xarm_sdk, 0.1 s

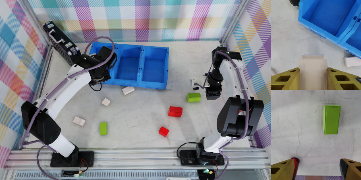R 278 -344 152, -1 1 -100, 100 2 -1, 59. L 327 179 214, 44 22 -87, 40 -92 -3, 31. Camera -165 -12 950, 50 1 -87, -1 -100 -2
right.set_servo_cartesian([278.1, -344.2, 152.0, -179.4, -0.5, 90.9])
right.set_gripper_position(526)
left.set_servo_cartesian([327.2, 179.3, 213.7, -178.1, -29.5, 22.8])
left.set_gripper_position(274)

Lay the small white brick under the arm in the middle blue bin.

left.set_servo_cartesian([364.0, 137.1, 206.2, -179.6, -29.7, 14.0])
left.set_gripper_position(0)
